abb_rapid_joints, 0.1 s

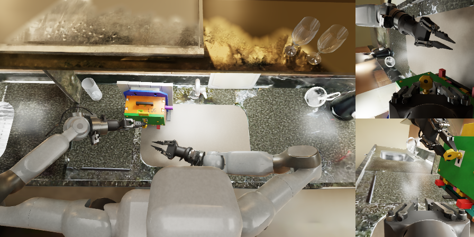R joints 1 35 -86 120 39 13 13, 319 100 80, 31 92 -26, 95 -27 17, 18. L joints -64 -7 115 -117 38 -38 -5, 384 139 180, 20 -84 -50, 3 52 -85, 28. Camera 50 -5 1217, 33 -1 -94, 1 -100 1
T_ROB_R: MoveAbsJ [0.8,35.4,-86.4,120.2,39.4,12.7,13.2], vmax, fine, tool0;
T_ROB_R: g_MoveTo 17.9;
T_ROB_L: MoveAbsJ [-63.6,-7.2,114.8,-116.7,38.3,-38.3,-5.1], vmax, fine, tool0;
T_ROB_L: g_MoveTo 28.0;

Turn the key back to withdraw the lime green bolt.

T_ROB_R: g_MoveTo 18.5;
T_ROB_L: MoveAbsJ [-63.8,-7.0,114.8,-117.0,37.8,-38.0,-4.4], vmax, fine, tool0;
T_ROB_L: g_MoveTo 43.0;
